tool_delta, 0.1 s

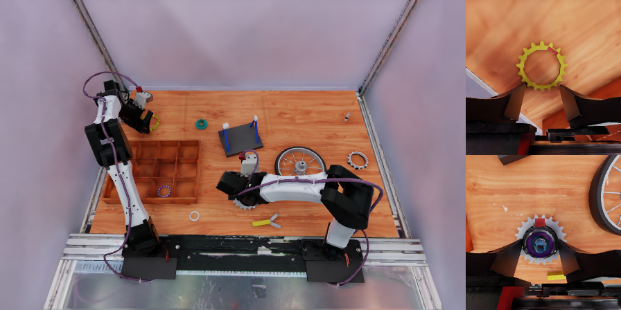R 36 894 379, 1 78 63, 100 -1 -1, 80. L -420 918 701, 30 88 37, 80 -2 -60, 81. Camera 936, -2 86 51, 100 2 0

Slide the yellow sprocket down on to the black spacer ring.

R500500500500500500460 L500499498501500500499
